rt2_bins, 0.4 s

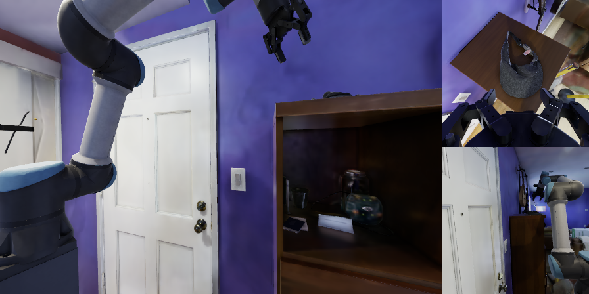R 424 -596 564, 38 -33 -86, -65 -76 0, 85. Camera -64 -657 293, 84 55 -1, 54 -84 -1

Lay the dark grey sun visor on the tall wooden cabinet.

0 128 128 128 128 128 128 0
